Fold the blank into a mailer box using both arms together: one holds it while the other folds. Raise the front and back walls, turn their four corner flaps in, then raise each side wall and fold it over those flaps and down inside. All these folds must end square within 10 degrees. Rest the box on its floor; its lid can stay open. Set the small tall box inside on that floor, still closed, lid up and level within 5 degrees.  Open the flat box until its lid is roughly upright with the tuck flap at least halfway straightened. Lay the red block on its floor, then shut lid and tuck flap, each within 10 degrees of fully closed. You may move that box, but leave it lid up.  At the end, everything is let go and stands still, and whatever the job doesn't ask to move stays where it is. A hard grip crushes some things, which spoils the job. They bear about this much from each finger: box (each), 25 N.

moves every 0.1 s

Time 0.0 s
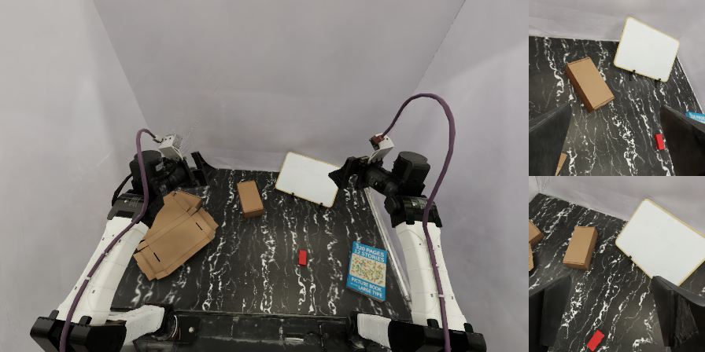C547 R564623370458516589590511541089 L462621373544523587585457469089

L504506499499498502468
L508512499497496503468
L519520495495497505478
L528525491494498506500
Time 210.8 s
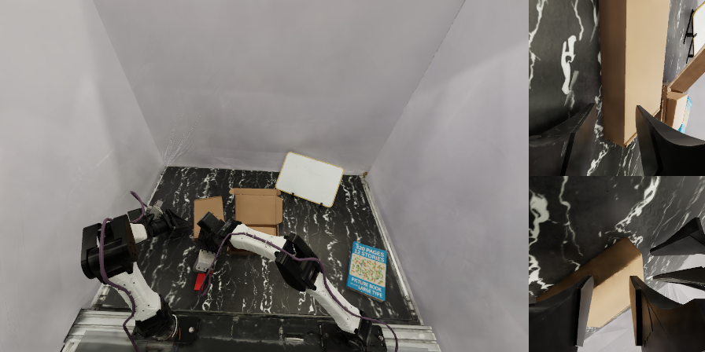C547 R447714358443582505418443499041 L425708376556547568556418511039

R506505498496499498500
R505505497496499498500
R505505497496499498500
R505505497496499498500
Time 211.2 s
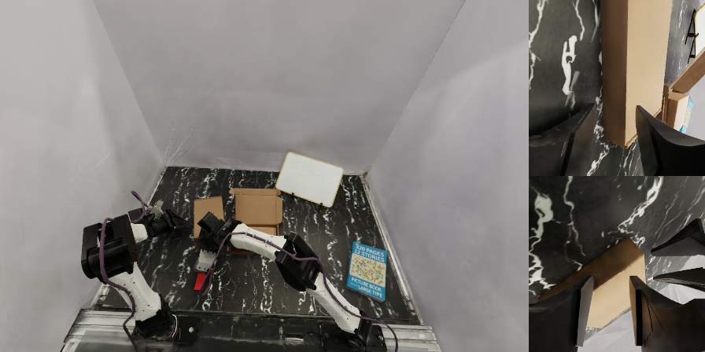C547 R447715358444583504417444500041 L425709377556548568556418512039

R504504498497499499500
R503502499
hold
hold
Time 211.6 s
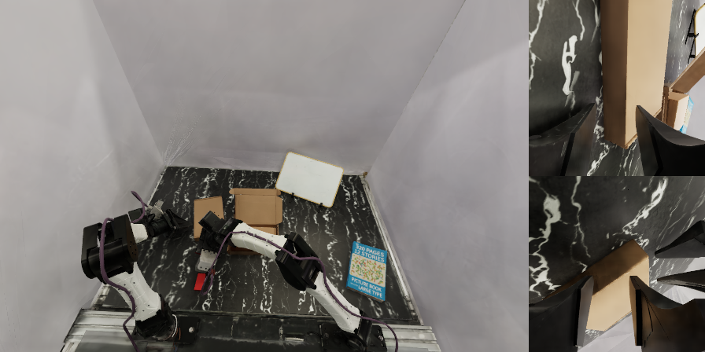C547 R448716358444583502417444500041 L425709377556548568556418512039

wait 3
R500501501
R500501502
R500501506
R500501509
R499501511
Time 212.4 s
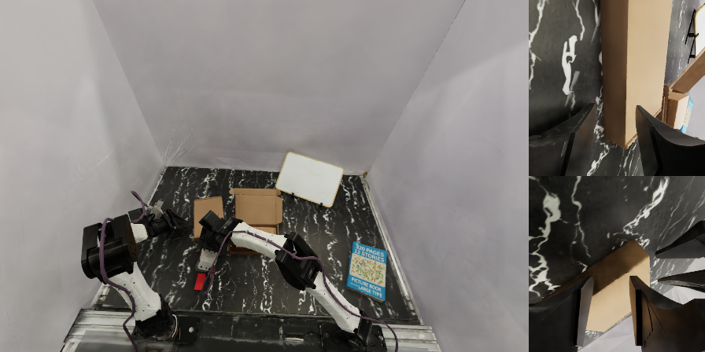C547 R448716359444583501417444500041 L425709377556548568556418512039

R499501510
R499503507
R499506503
R500509503
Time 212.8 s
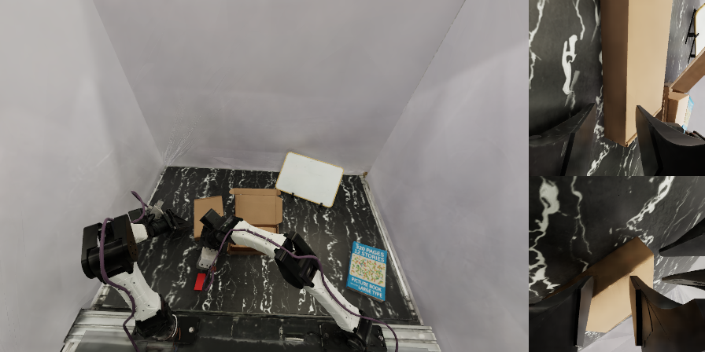C547 R448717360445583501417445500041 L425709376556548568556418512039

R500509503
R501511504
R501510504
R502512504
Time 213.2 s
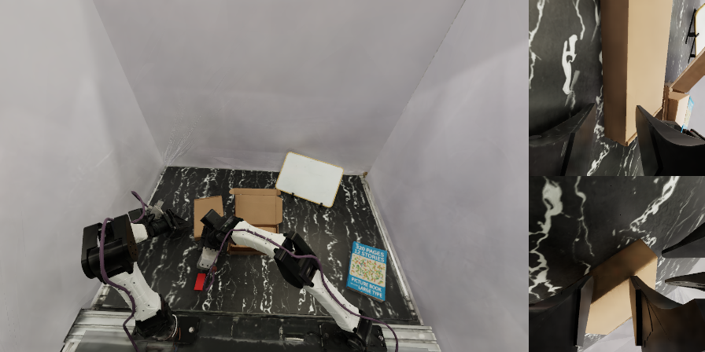C547 R448718361445583501417445500041 L425709376556548568556418512039

R503513504
R502513504
R503513503
R504514502
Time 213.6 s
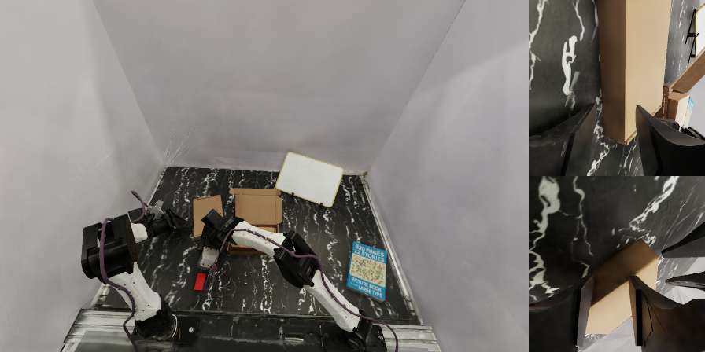C547 R448719362443582502418443499041 L425709377556548568556418512039

R505514502
R505514501
R505513501
R505514500
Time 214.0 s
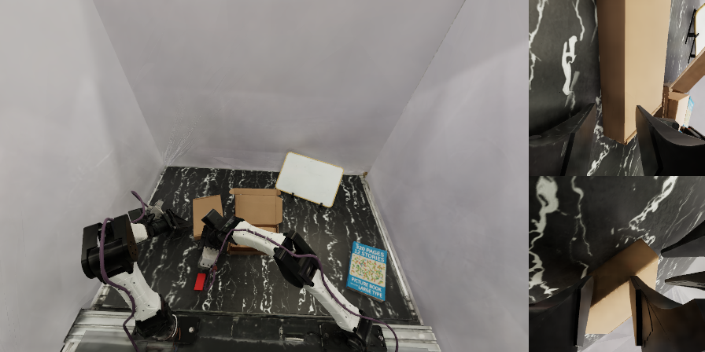C547 R448719362443582502418443499041 L425709377556548568556418512039

R506513501
R506513500499501497500
R506513499499501497500
R507513498498502496500
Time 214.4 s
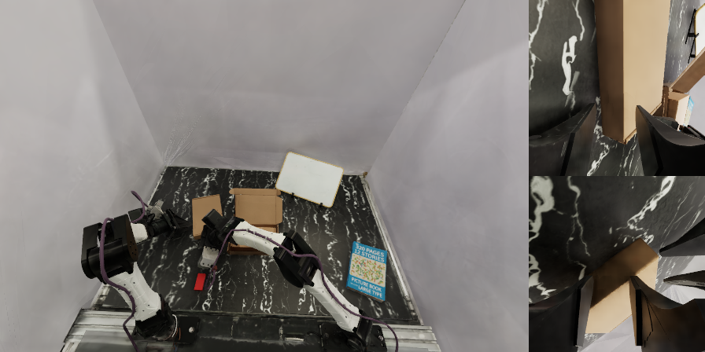C547 R447719363441581503419441498041 L425709377556548568556418512039

R507512498498502496500
R508512498498502496500
R508512498498502496500
R507512498498502496500
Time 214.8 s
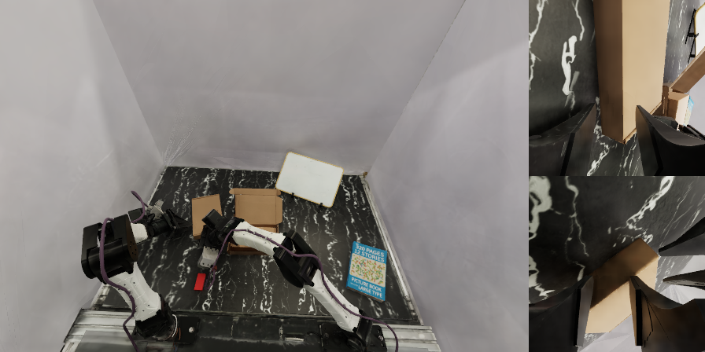C547 R447719363441581503419441498041 L425709377556548568556418511039

R508511498498501496500
R508511498498501496500
R508511498498501496500
R507510498498501496500
R507510498498501496500
R507510498498501496500
R507510498498501496500
R507510498498501496500
R507510498498501496500
R507510498498501496500
R507510498498501496500
R507511498498501496500 L501500501
R507511498498501496500 L502500503500499500500
R507512498498501496500 L506501504
R507513498498501496500 L510501506500498500500
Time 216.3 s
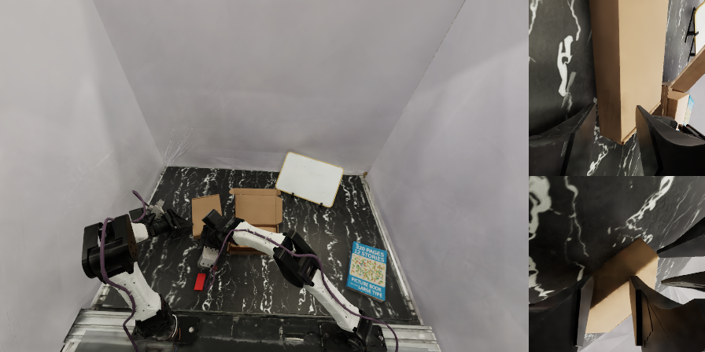C547 R447719363441580503419441498041 L427708377557547568556418510039

R507513498498501496500 L512502506500497500500
R507514498498501496500 L512504505499496500500
R507514498498501496500 L510506502498495500500
R507514498498501496500 L508507501497494500500
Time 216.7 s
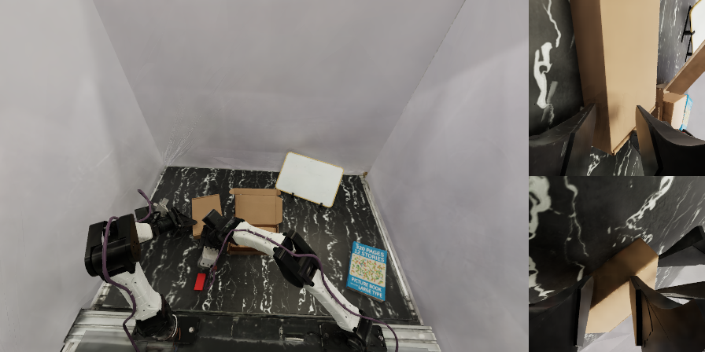C547 R447719363441580503420441498041 L430708379557546568556418508039

R507514498498501496500 L507503499497495499500
R507514498498501496500 L507498498497496498500
R507514497498501496500 L507490497498498496500
R507514497498501496500 L507483497499498494500
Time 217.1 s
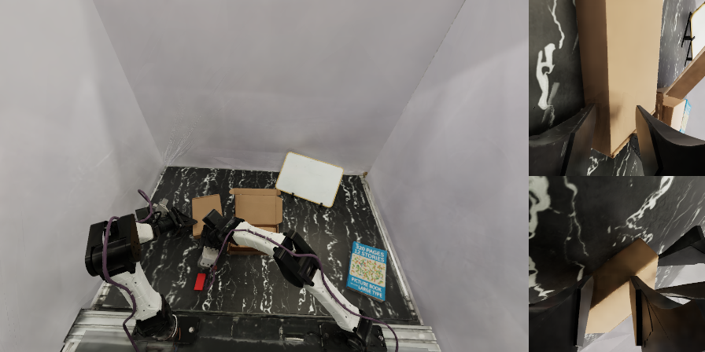C547 R447719363441580503420441498041 L430708379555547569555417511039

R507514497498501496500 L508475497500499493500
R507514497498501496500 L509469497500499492500
R507514496498501495500 L510465497500500490500
R507514496498501495500 L511463498501500489500
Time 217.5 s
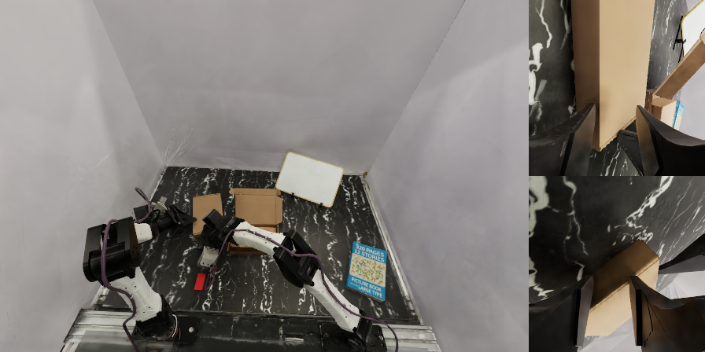C547 R447719363440580504420440498041 L430704379555545570553416512039

R507514496498501495500 L512462499501500489500
R507514495497500495500 L513461500502501489500
R507513495498500495500 L512463502502500491500
R507513495498500496500 L511465503502499491500
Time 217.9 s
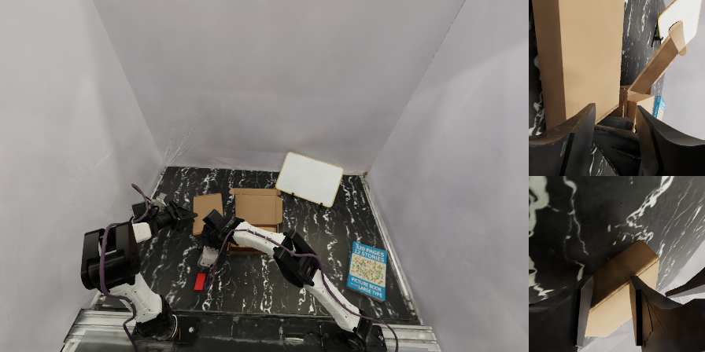C547 R447719364440580504420440498041 L433694379560539570545411511039

R507513496498500496500 L512468502501499491500
R506513495497500496500 L513469503501499492500
R506512495497500496500 L511469503502499493500
R506512495497500496500 L509468502502499494500
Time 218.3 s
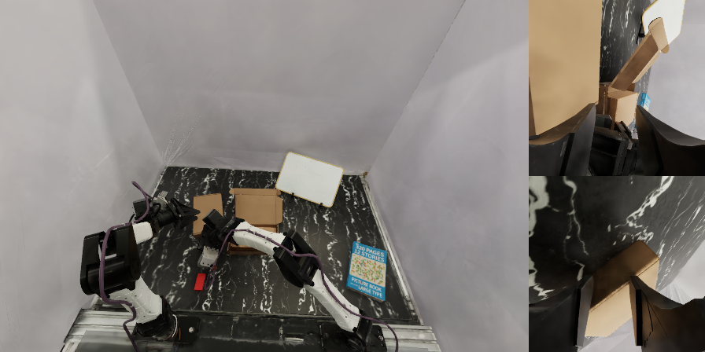C547 R447719364440580504420440498041 L437689379563535569538408512039

R506512495498500496500 L500464502504499496500
R506512496498500496500 L493461501505499497500
R507512496498500496500 L486465500505499497525
R506512495497500496500 L480472497504499496525
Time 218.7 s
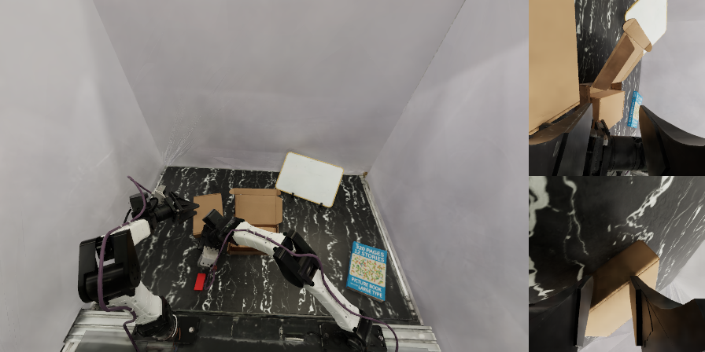C547 R447719364440580504420440498041 L436679380565530569536407507054

R506512495497500496500 L473489495502498495518
R506512495497500496500 L471501494502498494500
R506512495498500496500 L476513494502498495500
R507512496498500496500 L482520496502499495500
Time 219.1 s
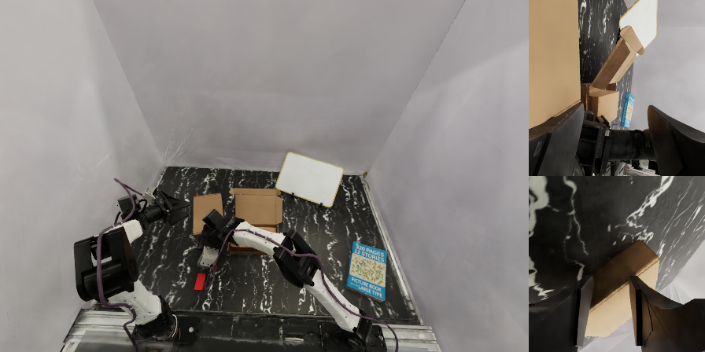C547 R447719364440580504420440498041 L428679379565526571530405507064

R507512496498500496500 L488521496502499497500
R506512495497500496500 L492515495
R506512495497500496500 L494513495501499498500
R506512495497500496500 L494511496
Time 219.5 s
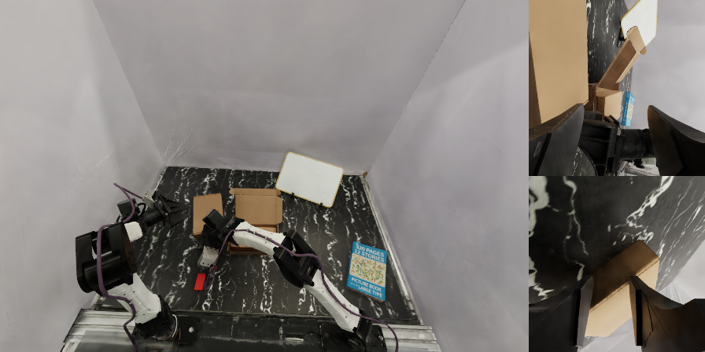C547 R447719364440580504420440498041 L426683379567523571528404505064

R507512496498500496500 L495514495500498498500
R507512496498500496500 L495515495499498497500
R507512496498500496500 L495514495499498497500
R506512495498500496500 L495511496499498497500
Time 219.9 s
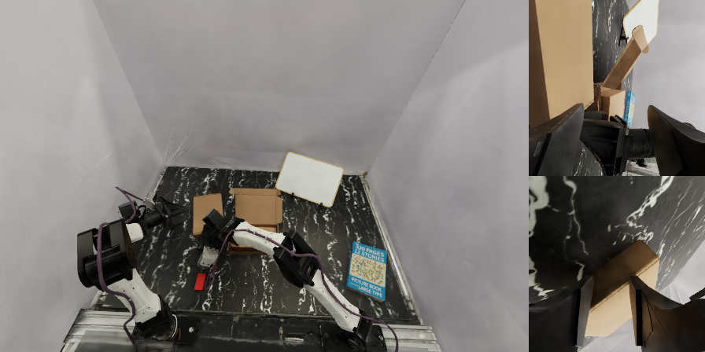C547 R447719364440580504420440498041 L426687379567522570527404505064

R506512495497500496500 L496511495499497498500
R507512495497500496500 L496510495498497498500
R506512495497500496500 L496508495498497498500
R507512496498500496500 L496507496498497498500
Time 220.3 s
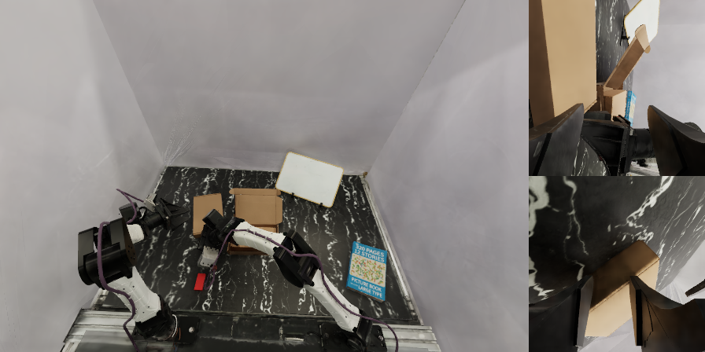C547 R447719364440580504420440498041 L426688379567522570527404504064

R507512496498500496500 L496505496498497498500
R507512495498500496500 L496505496498497498500
R506512495497500496500 L496505495498497498500
R507513495497500496500 L496505495498497498500
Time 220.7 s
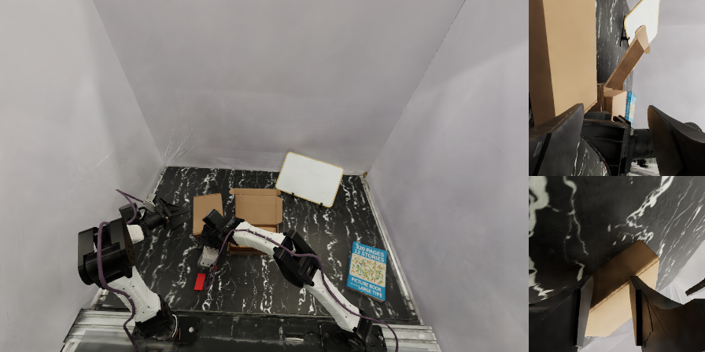C547 R447719364440580504420440498041 L425689378567522571526404505064

R506512495497500496500 L497505496498498498500
R507512496498500496500 L498502498
R507512496498500496500
R507512496498500496500
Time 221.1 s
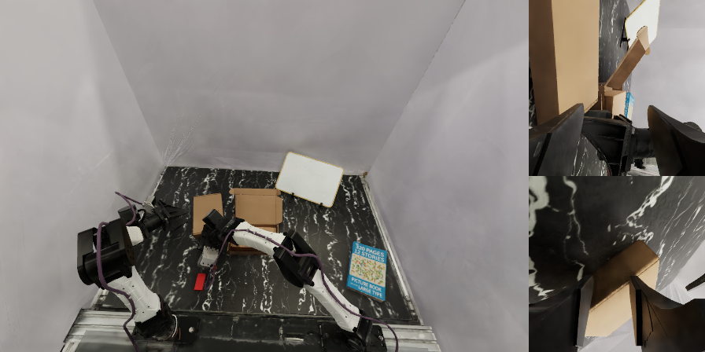C547 R447719364440580504420440498041 L425689378566522572525403507064

R506512495498500496500
R506512495497500496500
R506512495497500496500
R507511495497500495500 L498506498499500503476
R507509495497500495500 L496513497498501506476
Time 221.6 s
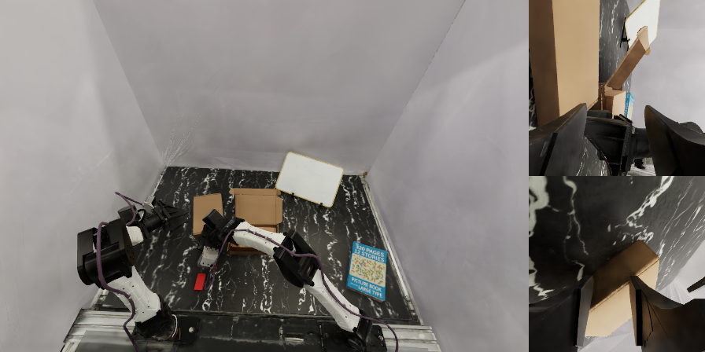C547 R447719364440580504420440498041 L424690377566522572525403507049

R506504495497500495500 L490522496497501511482
R505499495497501495500 L484529498497500515500
R503494494497501495500 L483532501497500519500
R502491494498501496500 L485532503497499520500
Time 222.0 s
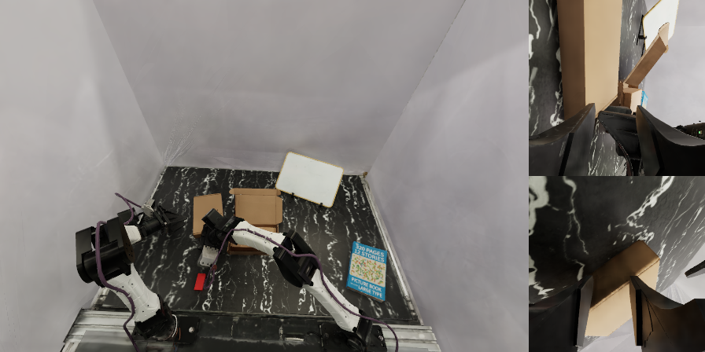C547 R447719364442581503419442499041 L422697376564530570534406509040

R501490493498501497500 L490527503497499518500
R501489495 L495523503498500516500
R501489496 L498519504498500515500
R500488496 L501517504498500513500
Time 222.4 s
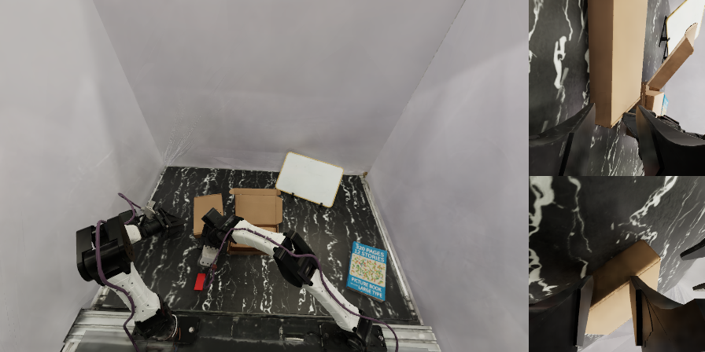C547 R448719363443582503418443500041 L421703376560538571545411511040

R499488496 L504515503498501511500
R498487496 L506515502498501510500
R498487497 L504512501498501508500
R498487497 L505513500498501508500
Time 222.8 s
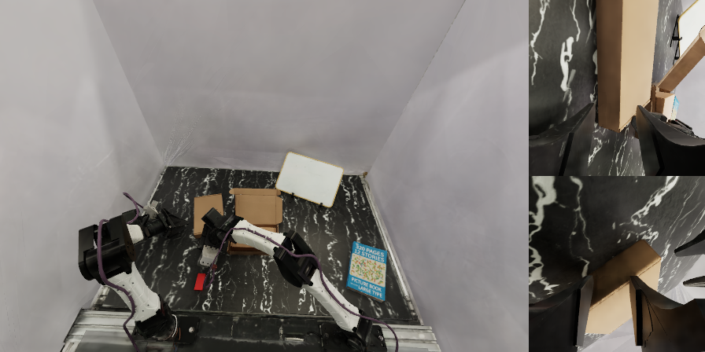C547 R448719363444583503417444501041 L422705376558542570550414511040

R497487497 L505512500498501508500
R497487497 L506512500498501507500
R497487497 L505510500498501507500
R496488498 L503507501499501506500
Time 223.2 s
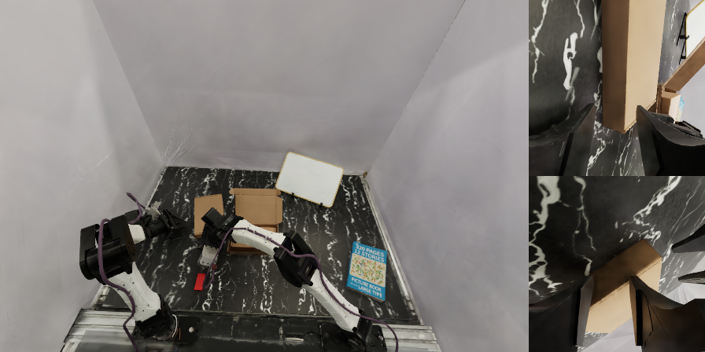C547 R449719363446584503416446502041 L424707376557545569552415513040

R495488499 L501506502500501505500
R494488499501499503500 L502505501500501505500
R493489500502499504500 L502505501500501505500
R492489501502499504500 L502505501500501504500
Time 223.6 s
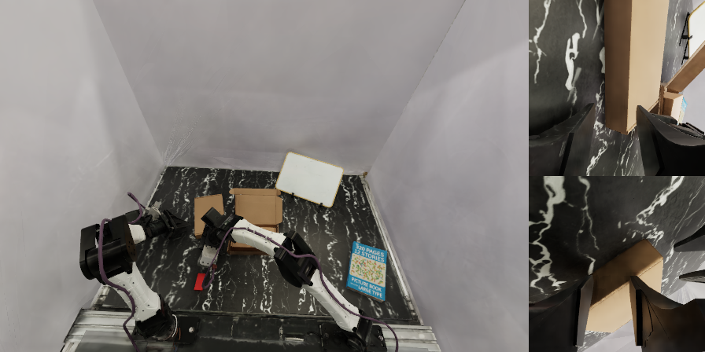C547 R450718363447585502415447503041 L424708376556546569553416513040

R493489500502499504500 L502503501500501504500
R493489501502499504500 L501502501
R493490501502499504500
R494490500502499503500
